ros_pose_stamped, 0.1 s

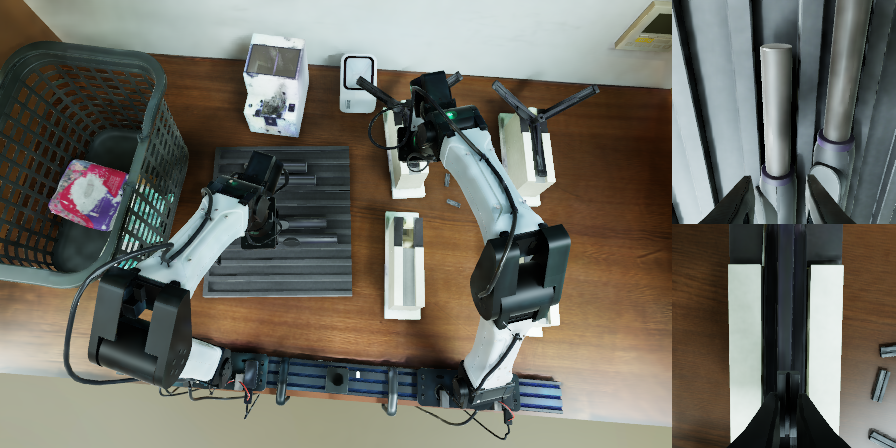R 472 -122 128, 35 4 -93, 13 -99 0, 9. L 280 180 67, 7 -2 -100, 99 10 7, 24. Camera 51 20 897, 30 2 -95, 7 -100 1
right_pose: {position: {x: 0.4724, y: -0.1221, z: 0.1279}, orientation: {x: -0.981, y: -0.064, z: -0.181, w: 0.010}}
right_gripper: {position: 0.0086}
left_pose: {position: {x: 0.2805, y: 0.1795, z: 0.0671}, orientation: {x: 0.672, y: 0.739, z: 0.017, w: 0.031}}
left_gripper: {position: 0.0240}

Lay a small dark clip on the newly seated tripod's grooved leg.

right_pose: {position: {x: 0.4707, y: -0.1206, z: 0.1225}, orientation: {x: -0.982, y: -0.064, z: -0.176, w: 0.012}}
right_gripper: {position: 0.0000}
left_gripper: {position: 0.0242}
